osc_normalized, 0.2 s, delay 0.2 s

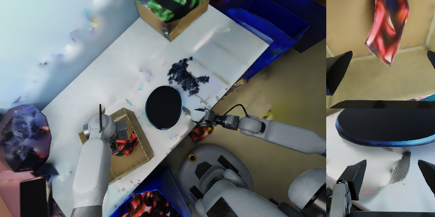R 376 -221 94, 75 42 -52, 48 -87 0, 71. L 582 223 182, -6 39 -92, -92 33 20, 97. Camera 385 -83 932, 19 -4 -98, -70 -70 -11

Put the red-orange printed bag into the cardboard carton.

[0.000, 0.000, 0.000, 0.000, 0.000, 0.000, -0.43, -0.130, -0.028, 0.211, 0.003, 0.002, 0.002, -0.99]
